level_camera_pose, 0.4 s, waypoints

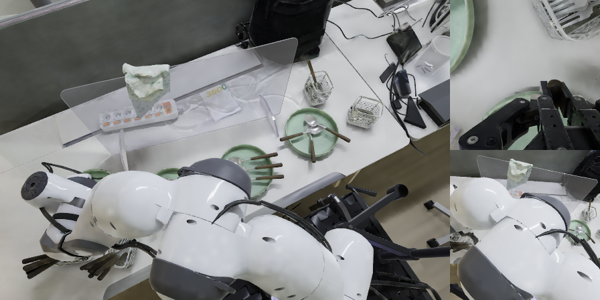R -392 953 148, 10 99 -7, -67 1 -75, 15. Camera 1039, 0 92 38, 100 0 0
R402738287510599493433501425015

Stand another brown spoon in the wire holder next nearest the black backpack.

R436722303509596473405500469000
